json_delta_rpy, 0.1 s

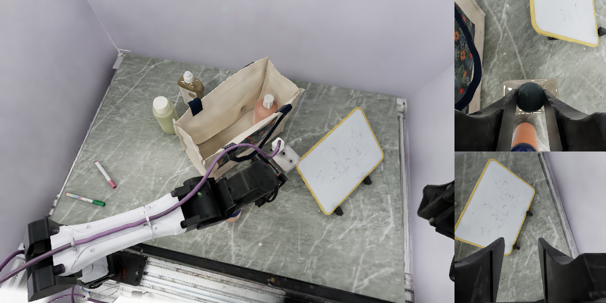R 290 -374 384, 85 -21 -48, -24 -97 0, 43. L 304 -89 205, 62 -52 -59, -64 -77 2, 33. Camera 127 -34 811, 35 10 -93, 22 -98 -2

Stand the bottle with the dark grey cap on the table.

{"right": {"grip": 0.48}, "left": {"position": {"x": -1.1, "y": 0.6, "z": -5.4}, "rotation": {"roll": 0.6, "pitch": 0.3, "yaw": 0.0}, "grip": 0.00}}
